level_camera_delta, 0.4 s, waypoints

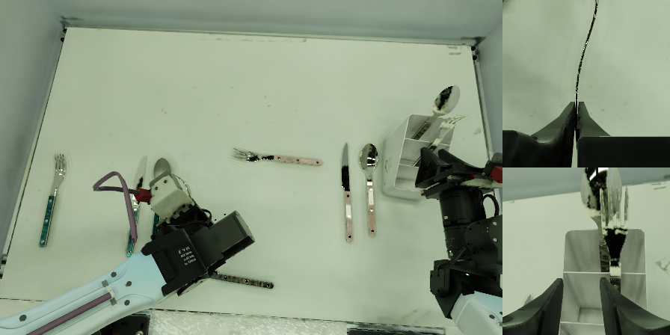R 345 577 195, 5 7 100, 99 13 -6, 31. L -111 671 83, -23 78 58, 81 -18 56, 2. Camera 749, -1 96 28, 100 1 0

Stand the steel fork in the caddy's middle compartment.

R430505502479474531506 L527488525503521464498
